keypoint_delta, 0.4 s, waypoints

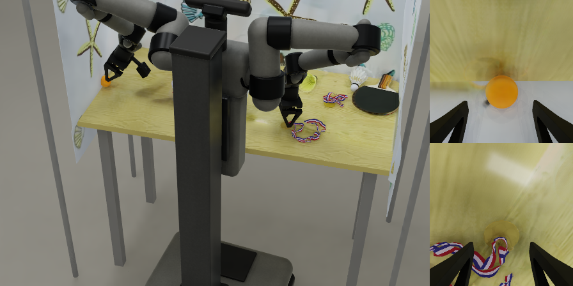R 235 1304 1818, 1 100 1, -15 -1 99, 55. L -360 1277 2053, -48 87 14, -26 1 -97, 63. Base. Camera 1332, 0 61 79, 100 0 0

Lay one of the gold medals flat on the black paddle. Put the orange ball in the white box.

R500501500500499495498499504 L499500499502500503499501494
